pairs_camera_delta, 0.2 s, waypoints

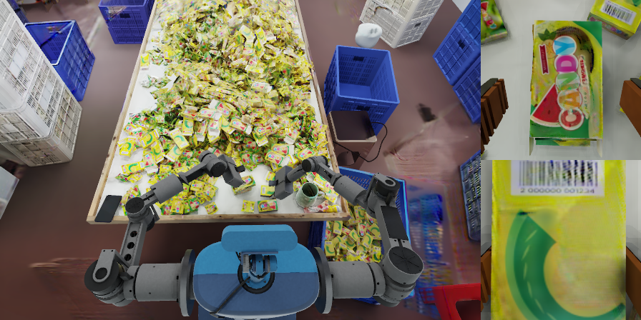R 156 154 1349, -42 45 79, 10 -84 53, 55. L 3 82 1286, 47 31 83, 36 79 -50, 57. Camera 1238, 0 -54 -84

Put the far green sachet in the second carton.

R: position x=+0 y=-7 z=-10 rotation rx=+0.4 ry=+0.3 rz=+0.5 grip=-3 | L: position x=-8 y=-5 z=+1 rotation rx=+0.0 ry=-1.5 rz=-1.5 grip=-2
